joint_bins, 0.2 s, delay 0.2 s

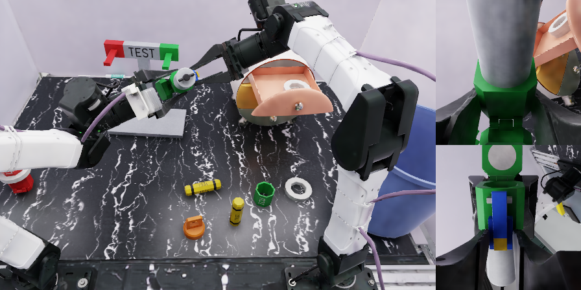R joints 23 104 111 -62 -50 73, 316 -5 325, 4 84 -53, -52 -44 -73, 21. L joints -28 79 36 61 38 37, 314 41 300, 36 -89 27, -52 -43 -73, 46. Camera -254 -10 708, 69 -6 -72, -2 -100 6

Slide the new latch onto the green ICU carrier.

128 130 128 130 128 128 0 128 128 128 128 128 128 102
